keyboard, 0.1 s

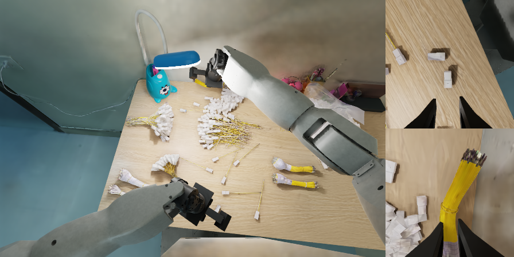R 73 680 572, -16 94 29, 5 -28 96, 15. L 33 679 53, 30 95 -6, -51 11 -85, 25. Base. Head 0 63. Camera 762, 0 89 45, 100 0 0

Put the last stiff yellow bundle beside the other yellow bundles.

R> d10 r4 s12 k1 q1 x15
